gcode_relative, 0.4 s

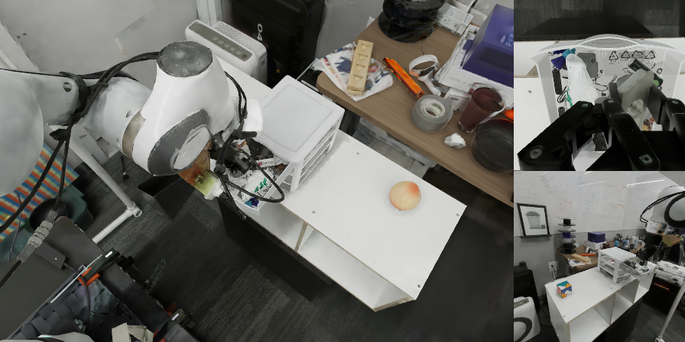R 511 14 188, 9 -1 -100, -1 100 -1, 34. Camera 295 -266 848, 34 31 -89, 66 -75 -1

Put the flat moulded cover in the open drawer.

G91 G1 X-3.8 Y-4.4 Z-6.8 A-0.2 B0.1 C0.4 S0.4
